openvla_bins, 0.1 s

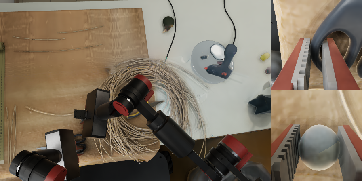R -179 97 743, -51 21 83, 6 -96 28, 25. L -192 208 723, 14 20 97, -24 -94 23, 8. Camera 792, 15 -27 -95

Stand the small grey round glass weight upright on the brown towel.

128 129 129 128 128 128 66 128 128 129 127 128 129 0
